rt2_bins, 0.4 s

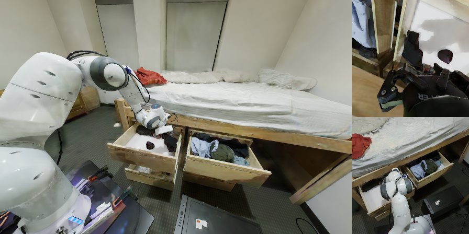R 674 -20 -382, 37 -1 -93, -59 77 -24, 88. Camera 54 -431 201, 78 40 -48, 48 -87 6

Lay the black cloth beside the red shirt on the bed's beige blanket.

0 126 128 125 128 127 128 0
